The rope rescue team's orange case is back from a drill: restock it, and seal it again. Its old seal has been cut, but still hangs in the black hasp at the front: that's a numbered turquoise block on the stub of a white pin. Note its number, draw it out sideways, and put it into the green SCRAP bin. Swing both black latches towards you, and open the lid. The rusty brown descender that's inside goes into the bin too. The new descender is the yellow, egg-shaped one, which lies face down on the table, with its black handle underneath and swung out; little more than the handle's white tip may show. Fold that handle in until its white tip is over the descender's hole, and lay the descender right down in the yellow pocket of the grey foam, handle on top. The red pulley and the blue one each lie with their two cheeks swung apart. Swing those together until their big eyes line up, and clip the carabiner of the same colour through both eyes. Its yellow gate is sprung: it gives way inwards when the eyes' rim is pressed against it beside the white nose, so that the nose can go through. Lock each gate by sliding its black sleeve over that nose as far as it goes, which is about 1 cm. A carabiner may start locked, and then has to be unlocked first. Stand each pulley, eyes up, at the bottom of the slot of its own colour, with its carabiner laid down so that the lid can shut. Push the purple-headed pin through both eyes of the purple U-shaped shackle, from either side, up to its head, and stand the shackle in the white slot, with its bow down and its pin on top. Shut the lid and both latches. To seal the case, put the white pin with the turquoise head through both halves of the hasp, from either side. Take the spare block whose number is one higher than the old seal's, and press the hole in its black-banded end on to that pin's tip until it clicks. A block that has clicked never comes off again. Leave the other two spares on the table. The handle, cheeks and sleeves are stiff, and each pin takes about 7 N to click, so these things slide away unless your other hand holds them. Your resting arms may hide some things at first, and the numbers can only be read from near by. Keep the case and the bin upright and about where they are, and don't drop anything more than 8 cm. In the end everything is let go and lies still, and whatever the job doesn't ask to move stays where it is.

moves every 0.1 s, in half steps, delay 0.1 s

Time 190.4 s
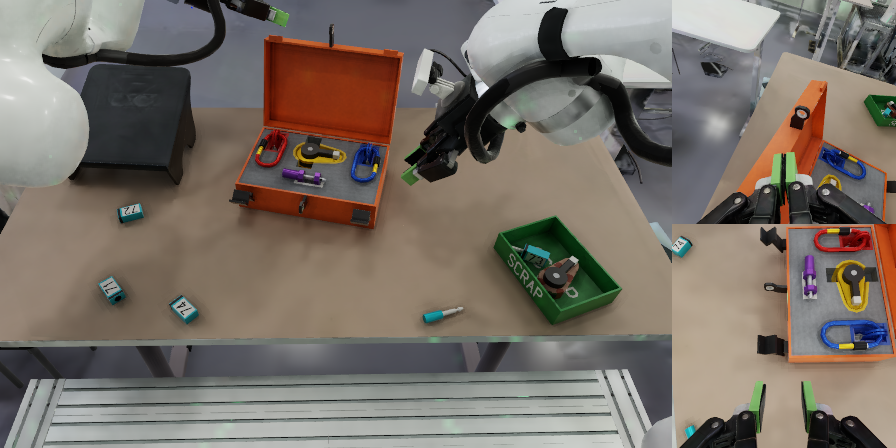C549 R527637397444582512520500598031e596537286 L477610466589544513528471409000e414569338

L544510534498496496500
L541506522
L543506514
L555518517
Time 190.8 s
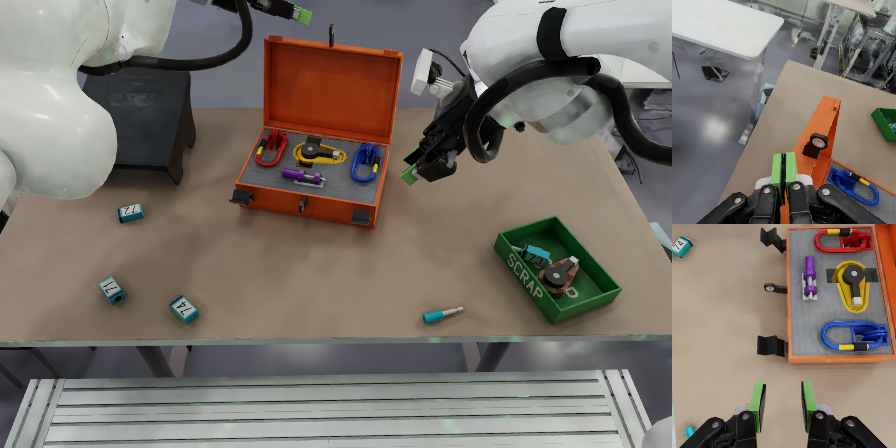C549 R526637397444582512520500598031e596537286 L488613472590542514529469409000e417578344

L545518518
L519502511
L516500507
L520506505
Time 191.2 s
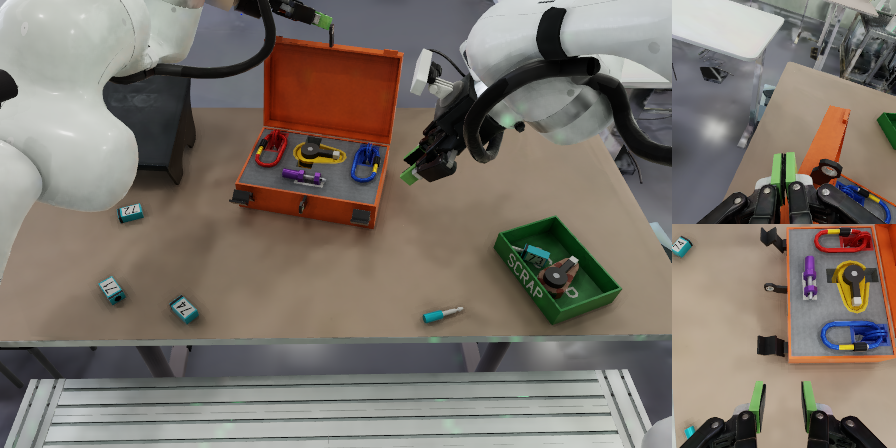C549 R526637397444582512520500598031e596537286 L495616474589542514529469410000e420583346

L524510505
L518506505
L512500505
L512502505
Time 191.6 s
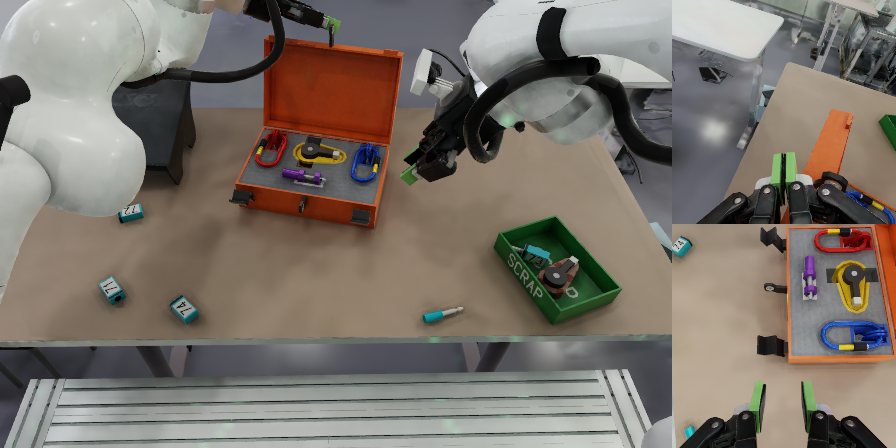C549 R526637397444582512520500598031e596537286 L499617475589542514529469410000e421586347

L514506505
L516506505
L510500505
L504498504
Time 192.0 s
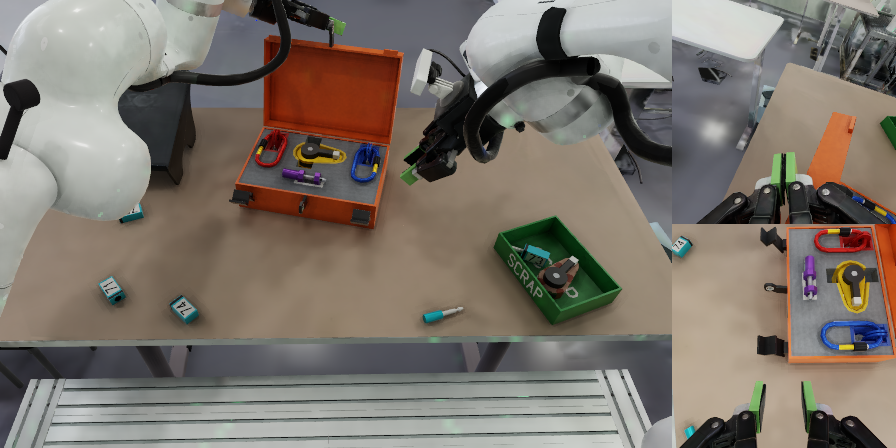C549 R526637397444582512520500598031e596537286 L501619475589542514529469410000e421587348

hold
hold
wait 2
L493488474502500502500
L489476447504502504500
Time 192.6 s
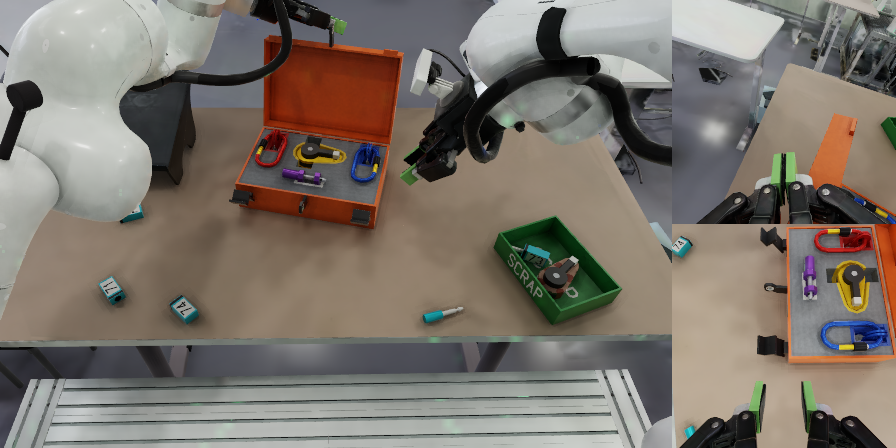C549 R526637397444582512520500598031e596537286 L501618475589543515529469409000e421584346

L487474441504502504500
L487482441504504506500
L489490439504506508500
L489488443504504506500
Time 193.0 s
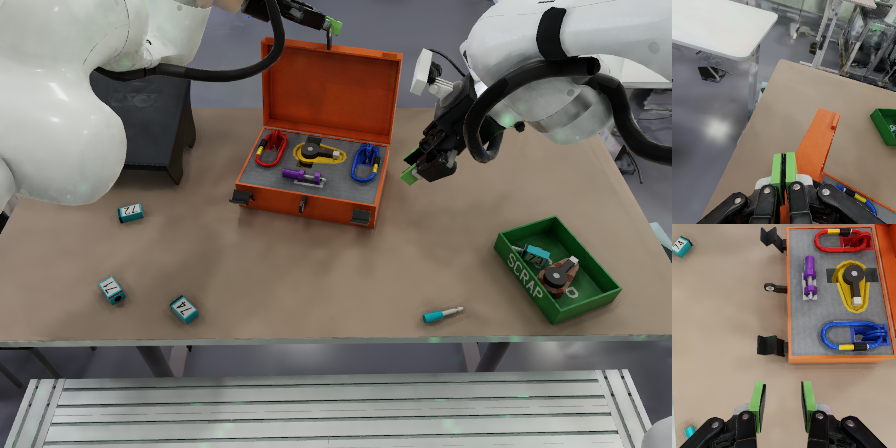C549 R526637397444582512520500598031e596537286 L498614463588546513528474408000e421570337

L487488437504504506500
L487498433504506506500
L487502441502506506500
L487506439504504506500
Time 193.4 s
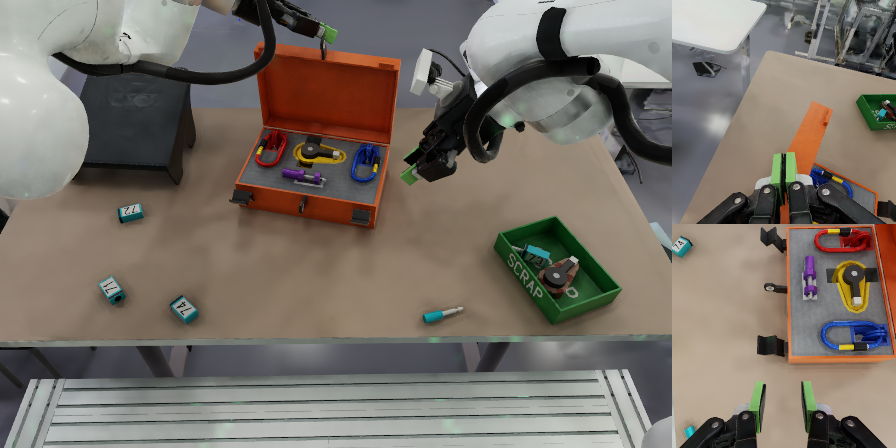C549 R526637397444582512520500598031e596537286 L496611451586549511526477406000e419559327

L485510435506506508500
L487510441504504508500
L485512439502504506500
L483520439504506508500
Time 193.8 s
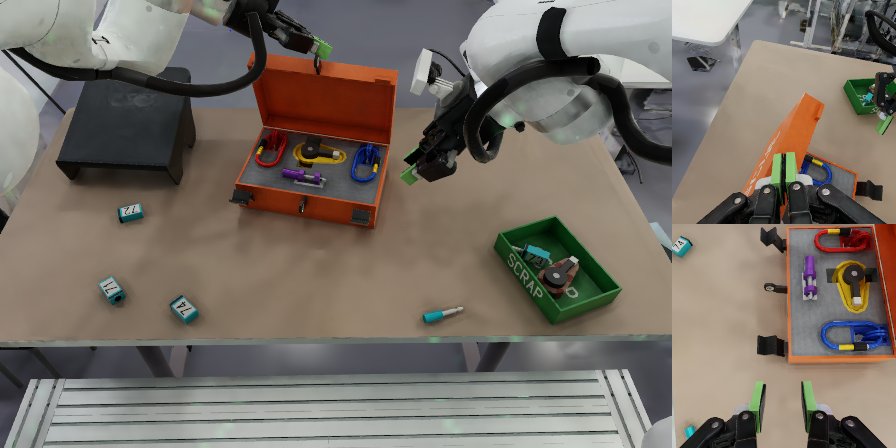C549 R526637397444582512520500598031e596537286 L494612441584553510524481405000e416553319

L485520443504506506500
L487522443504506506500
L487530441506506508500
L489530447504504508500
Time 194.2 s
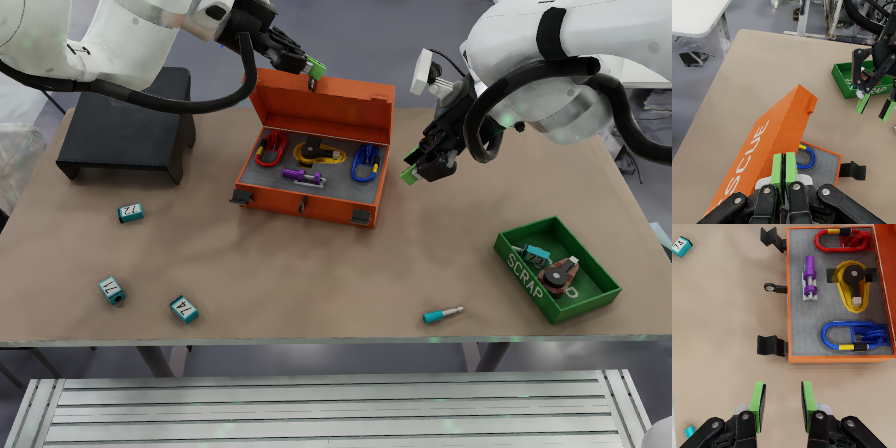C549 R526637397444582512520500598031e596537286 L492616430582557508520484403000e413548312

L487532447504504506500
L487538447506508506500
L488536453504506506500
L488540455504504508500
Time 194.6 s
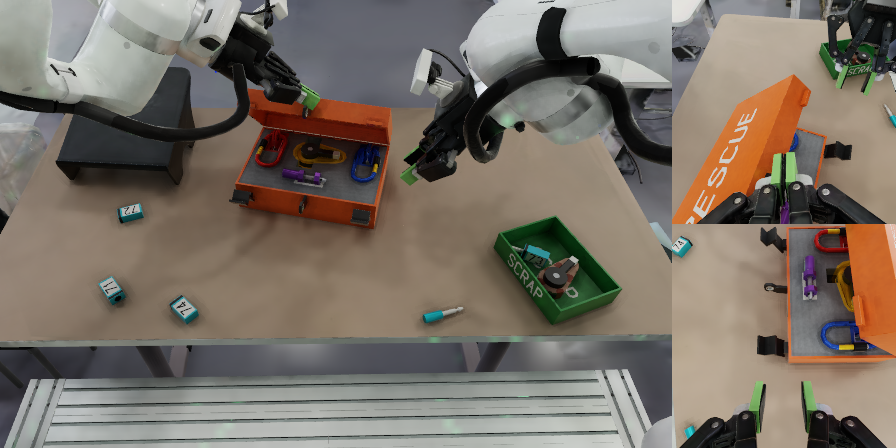C549 R526637397444582512520500598031e596537286 L490624418579561506516489402000e410544306

L488548455506508508500
L488546459506506506500
L488548463504504506500
L488552465506506508500
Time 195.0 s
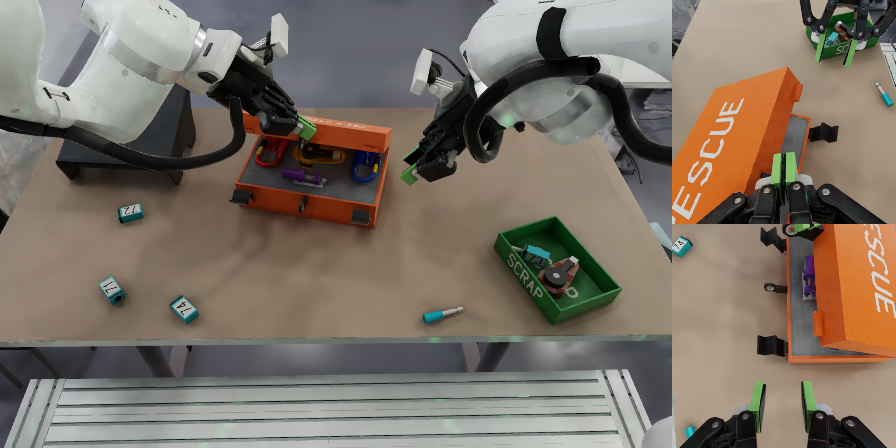C549 R526637397444582512520500598031e596537286 L488632410576565504512493401000e409543302

L490550469504506508500
L491552476504506508500
L491550480506506506500
L493554480506506506500
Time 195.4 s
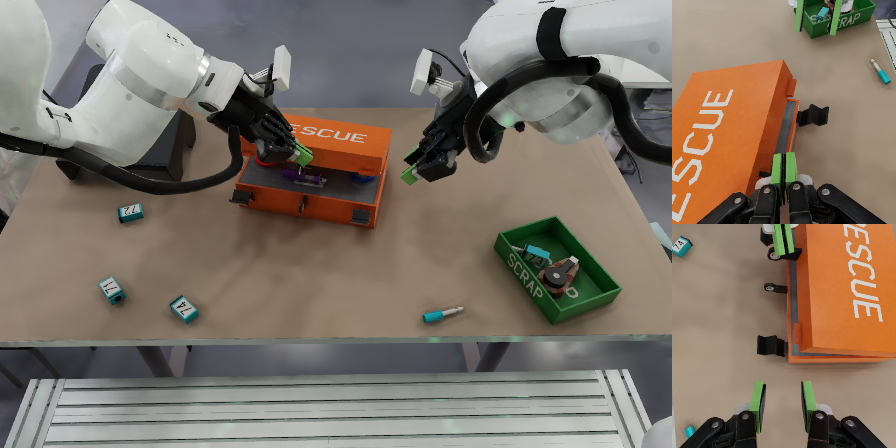C549 R526637397444582512520500598031e596537286 L487643404573569502506496400000e409543302

L495532490
L496524496502502502500
L498524496502502502500
L498530494502502504500
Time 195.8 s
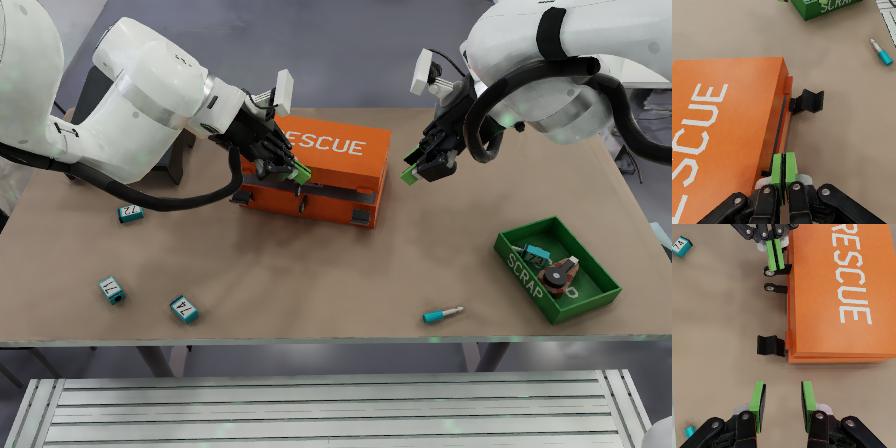C549 R526637397444582512520500598031e596537286 L486649402571571502504498400000e410544303

L500522494
L498516494502502500500
L498516496
L498516498500502502500
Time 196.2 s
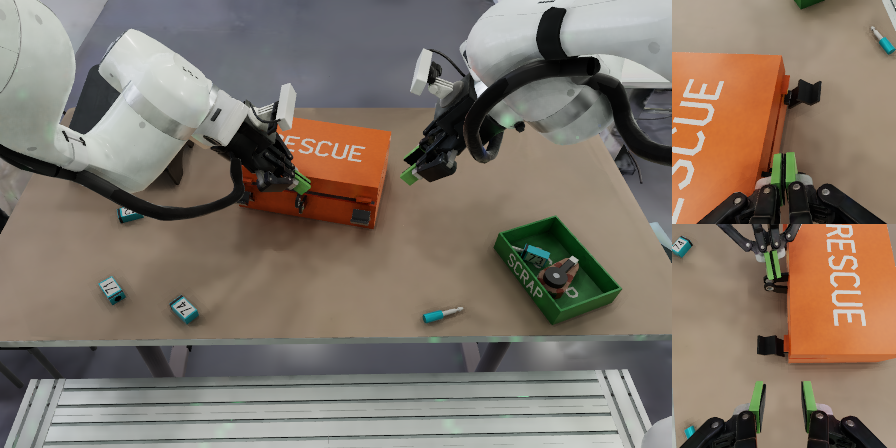C549 R526637397444582512520500598031e596537286 L486652402570572501503500400000e411544304

L498516498
L500514496502502502500
L500510498
hold
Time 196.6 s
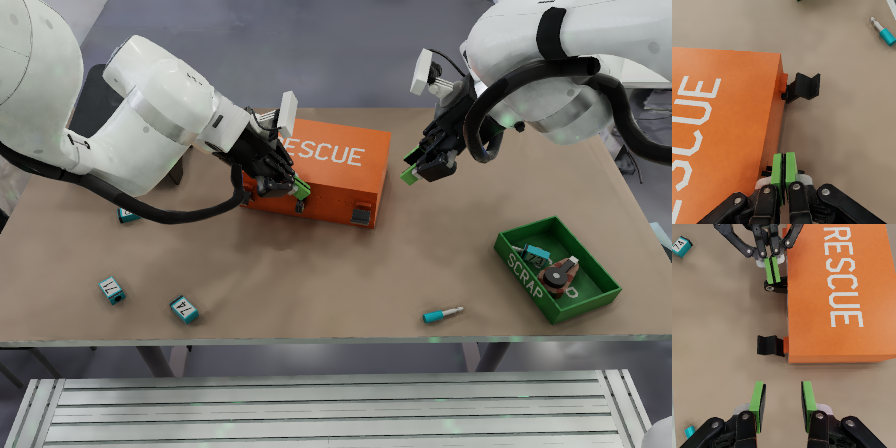C549 R526637397444582512520500598031e596537286 L486655401568573501501500400000e412545305

hold
hold
R475498483500500500492 L486488491
R452496465500500500492 L475476485
R434494454500500500494 L465466476
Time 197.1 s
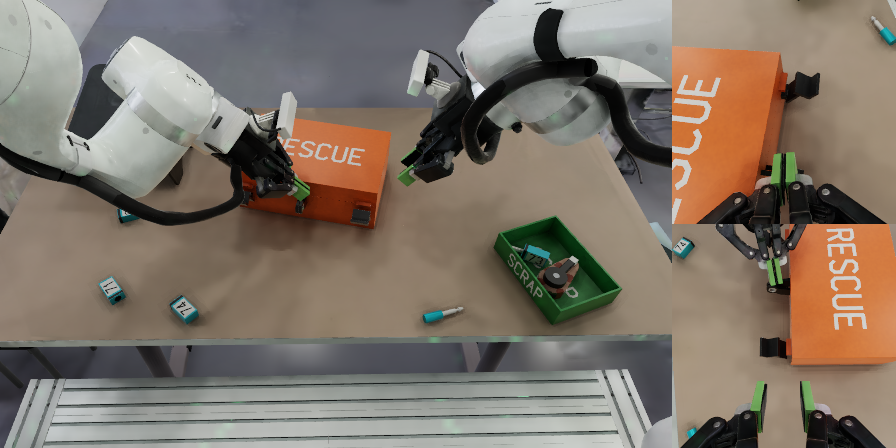C549 R523637395444582511520500598026e596537286 L485654401569573501501501400000e411544304

R467498474 L479480483
R477520483500500500483 L473484489498504504500
R471542480500500500483 L458480490500508506500
R452554469502500500486 L443464487500508506500
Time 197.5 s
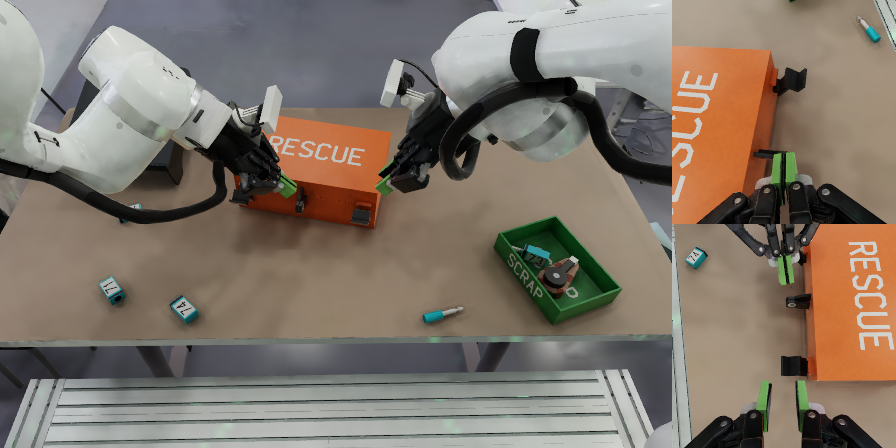C549 R514640388444582510519501598012e594537284 L478649398567574500499501400000e406542299

R467532482502502500494 L461474488500504504500
R482536491502502502494 L463502486500508506500
R486552493500500502494 L453520488499514510500
R479576487 L433520486499516510500
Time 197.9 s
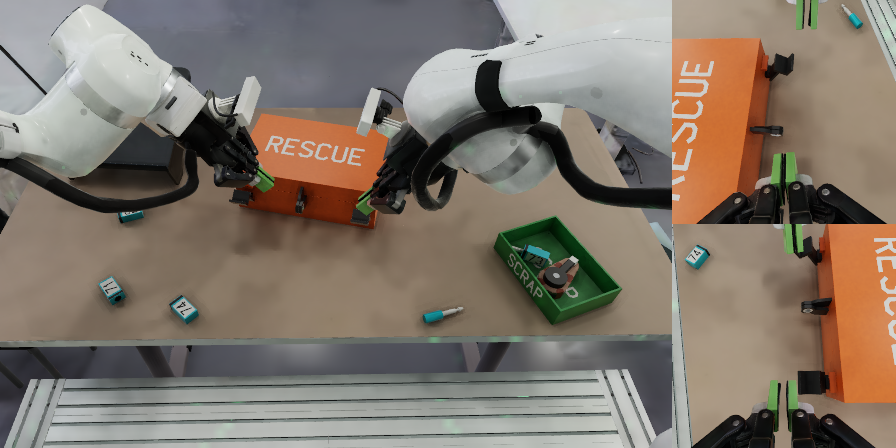C549 R508649384444582511519501598000e592538289 L468648396564577496492501400000e402541296

R484548493 L456506490500510506500
R494534508 L470526490500510506500
R499540516 L469550488499512510500
R501558520 L456562492499514510500
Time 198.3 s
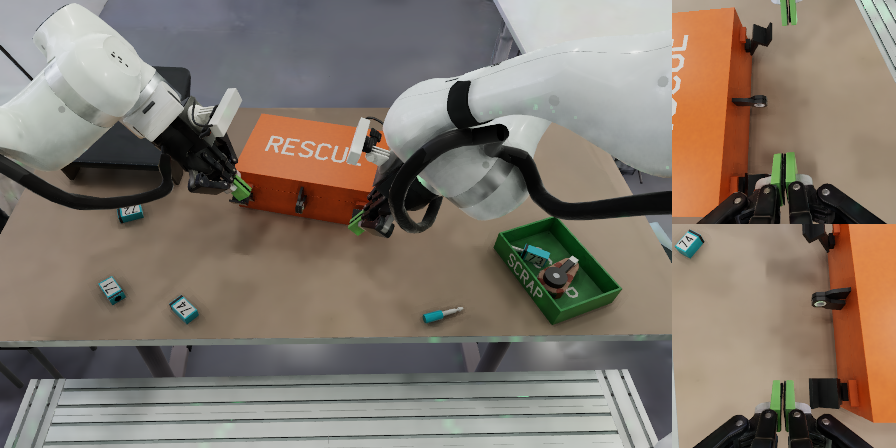C549 R506659384444582511519501598000e589539297 L459653394559581491484501401000e402541298

R499526520 L474556505500508504500
R499486516 L493548516
R502474508 L503540518
R507482510 L503508518
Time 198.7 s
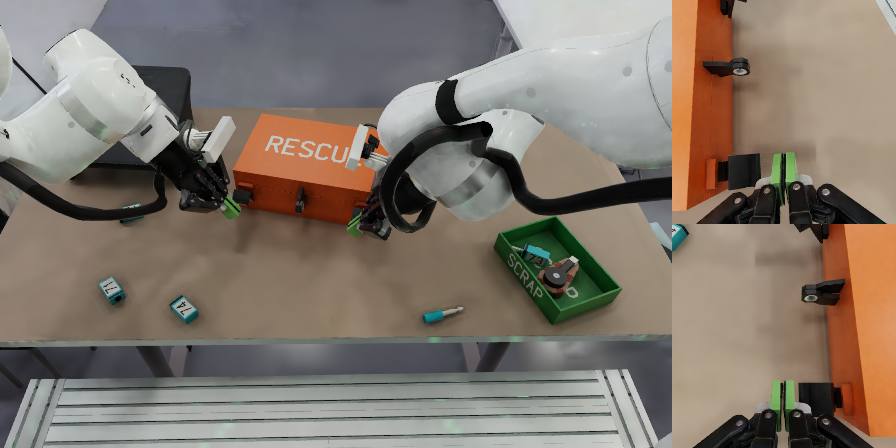C549 R506661387443582511519500598000e588540302 L456664396556582488480500402000e405543303

R509486518 L503476514
R509482524 L503470514
R507486520 L501480514
R505492514 L501488514
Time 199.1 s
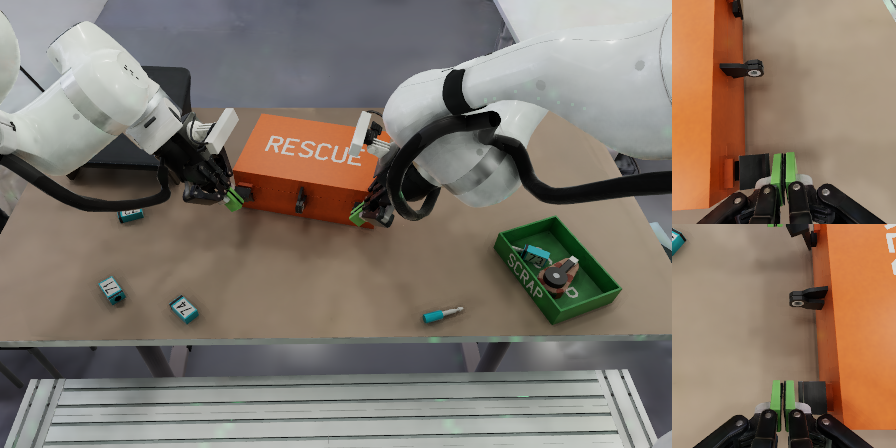C549 R507658391444582511519500598000e589540301 L457660399557581489480501402000e406544305

R503494510 L500494508
R502498504 L500496508
L499496510
L501492514
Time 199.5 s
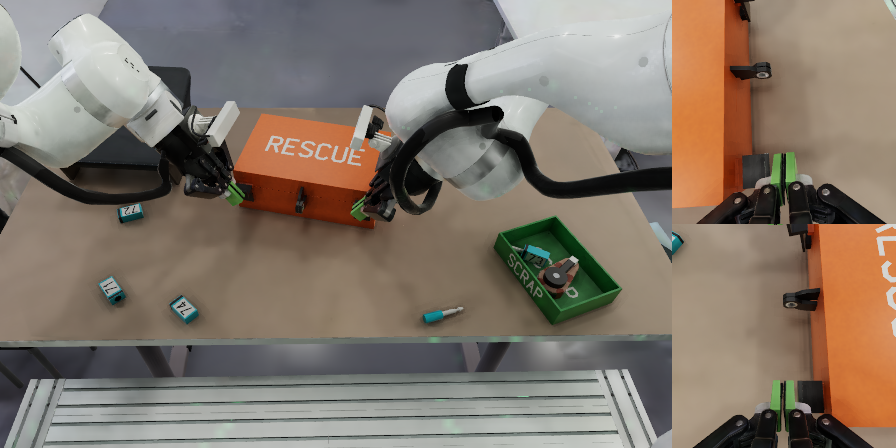C549 R507657392444582511519500598000e589540302 L457658401557581489480501402000e406544306

L501494512
L500496508
hold
hold
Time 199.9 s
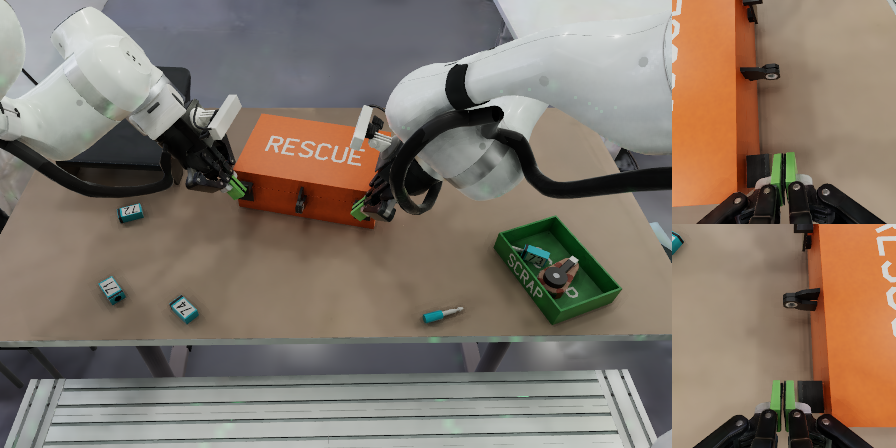C549 R507657392444582511519500598000e589540301 L458658402557581489480500402000e406544306

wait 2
R503488482502498494500 L495486484498494504500
R506476462505496490500 L492474466496488506500
R517484447507494478514 L492480458491480512514
R529504447508490468506 L492500466487472515500
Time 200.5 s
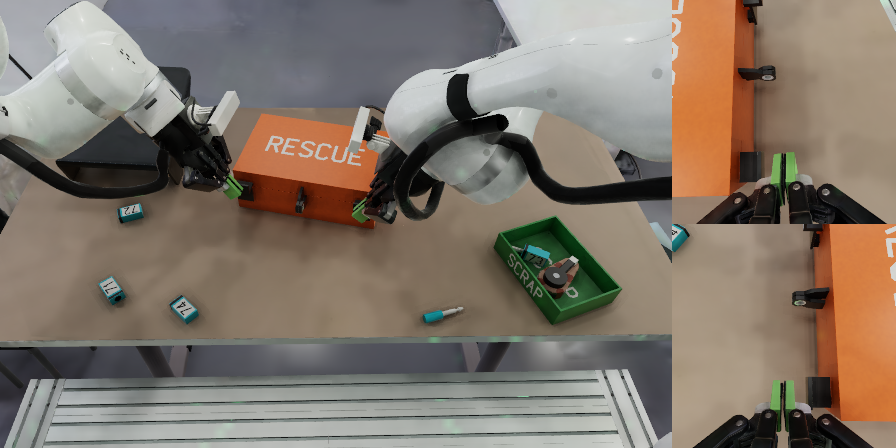C549 R509654386449585512516496599003e590539296 L456653397555583490489496401003e404542302

R534520456506488464508 L493514476487470517500
R532514462506488466500 L495510476489468515494
R536510458506488466508 L491504472489468513495
R534512454506488464500 L491506472489468513500
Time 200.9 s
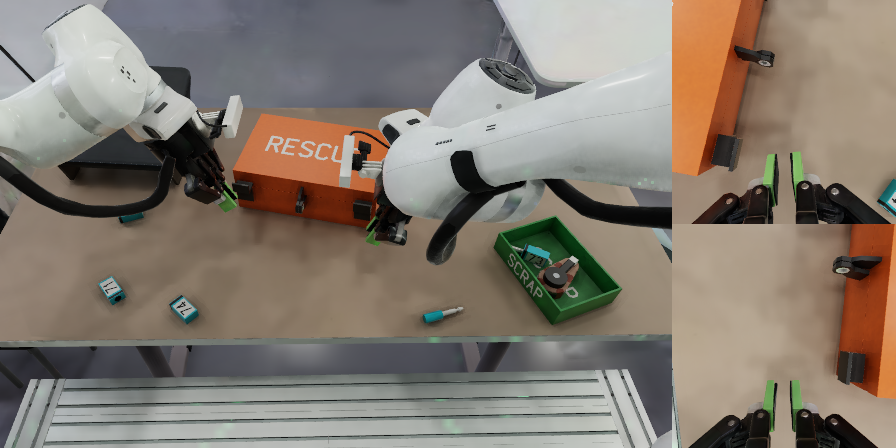C549 R515658378471595512504488599012e591538288 L454656393547588494514486402007e401540295

R534514456504488464508 L493508474489468515505
R534512460502488466505 L493506474491466516500
R536512460502488466508 L493506472493466514500
R536512460502488466505 L491508472493466514500
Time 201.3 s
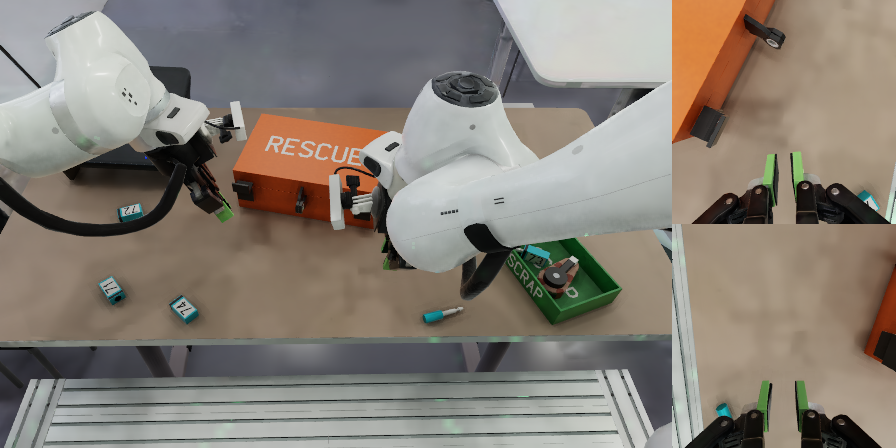C549 R522661369493599512491487599021e591538282 L453657389538592498539482410012e399539290

R534512458500488466507 L491508472493466514505
R534512460500488466500 L491506474493466514505
R534510462498486466500 L491506474495466512506
R534510460498486466500 L491506474495466512500
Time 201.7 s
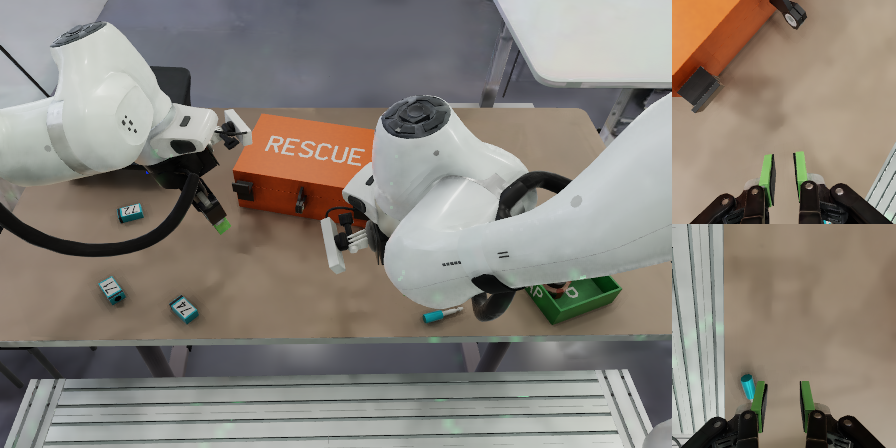C549 R529664360516598513477491597029e589538280 L451658384530595502563482424017e397539285

R534510460496488466500 L491506474497466512505
R532512460496488466500 L491506474497466512500
R517508479497494480500 L489506473499464512500
R502502496498500494500 L489508473499464512500
